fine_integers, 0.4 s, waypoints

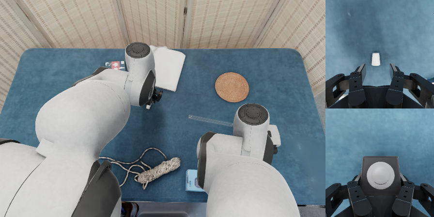R 385 -299 67, -11 -26 -96, -99 0 11, 59. L 599 85 56, 0 0 -100, 21 98 0, 44. Camera 230 -7 857, 38 3 -92, 5 -100 -1
38534,-29948,6723,20408,-20170,1544,5910,59936,8467,5610,-3352,-31211,-3,4435

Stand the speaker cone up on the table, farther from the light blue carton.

37888,-31001,5970,17972,-20053,4354,1916,59918,8481,5627,-3346,-31213,4,4447
